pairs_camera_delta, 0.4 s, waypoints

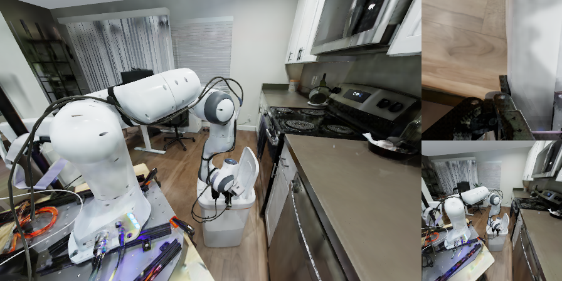R 104 411 884, 0 89 45, 0 -45 89, 27. Camera 401, 0 -89 -46

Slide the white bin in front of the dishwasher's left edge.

position x=+6 y=+23 z=-72 rotation rx=+0.4 ry=+14.5 rz=+7.1 grip=-27
